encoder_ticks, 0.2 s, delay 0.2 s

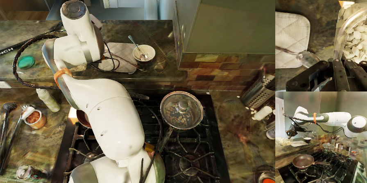R joints 0 46 34 -53 -24 122 18, 820 285 285, 41 22 -88, -16 97 17, 3. Camera 230 0 875, 54 4 -84, 6 -100 -1
2046,2575,2439,1442,1780,3434,2258,3

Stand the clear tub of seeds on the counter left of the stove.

2034,2571,2452,1430,1793,3425,2259,0
